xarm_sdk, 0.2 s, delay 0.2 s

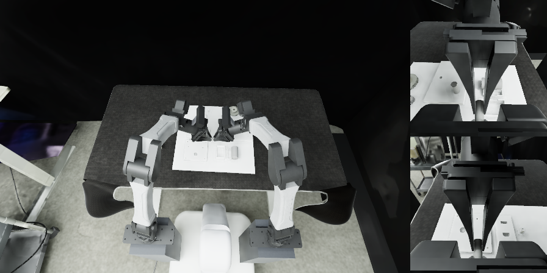R 400 -14 95, 0 88 -48, 100 0 0, 12. L 402 18 94, 0 -88 -47, -100 -1 1, 12. Camera -122 18 969, 52 2 -85, 3 -100 -1
right.set_servo_cartesian([400.4, -14.1, 94.9, 179.8, -61.5, 90.2])
right.set_gripper_position(140)
left.set_servo_cartesian([401.7, 18.3, 93.8, 179.2, -62.0, -88.8])
left.set_gripper_position(139)

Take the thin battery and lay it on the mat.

right.set_gripper_position(349)
left.set_servo_cartesian([403.2, 17.7, 95.8, 179.5, -62.1, -89.0])
left.set_gripper_position(20)
